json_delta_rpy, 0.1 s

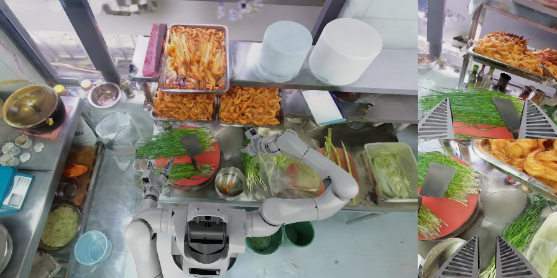R 471 -199 334, 36 26 -90, 59 -81 1, 28. L 355 251 371, 93 -3 -38, 9 -95 30, 119. Camera -145 6 1602, 46 0 -89, 4 -100 2

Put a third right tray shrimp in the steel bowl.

{"right": {"position": {"x": 13.5, "y": -6.3, "z": 16.4}, "rotation": {"roll": 0.3, "pitch": -0.2, "yaw": -0.7}}}
